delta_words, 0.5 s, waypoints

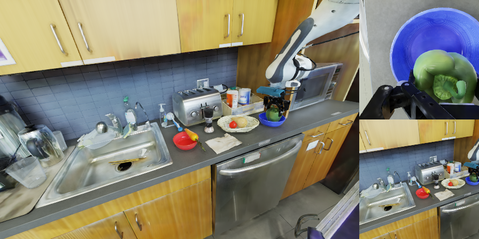R 544 388 754, 3 100 0, -35 1 94, 72. Camera 451, -5 43 90, 99 12 0

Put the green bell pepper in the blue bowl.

R right 1 down 3 away 8 tipaway 1 ccw 1 tipleft 1 close 39
